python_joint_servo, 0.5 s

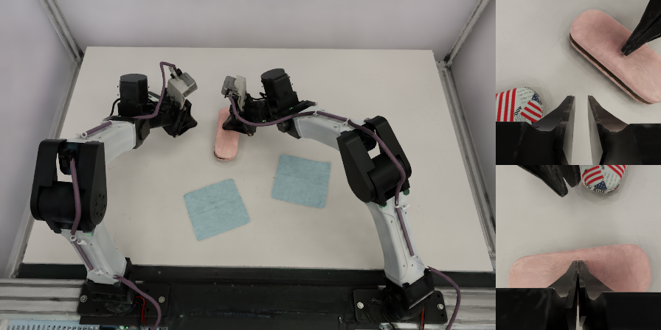R joints 32 132 94 4 -45 -24, 435 98 69, 14 91 -38, 99 -15 0, 0. L joints -4 101 58 9 38 24, 437 183 88, 55 -66 -50, -76 -65 2, 12. Camera -176 17 938, 49 2 -87, 3 -100 -1
right.servo_j([0.557, 2.298, 1.644, 0.070, -0.781, -0.417])
right.gripper.move(0.000)
left.servo_j([-0.073, 1.771, 1.014, 0.156, 0.672, 0.414])
left.gripper.move(0.012)

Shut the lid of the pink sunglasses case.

right.servo_j([0.558, 2.326, 1.605, 0.137, -0.756, -0.401])
left.servo_j([-0.073, 1.771, 1.014, 0.156, 0.671, 0.414])
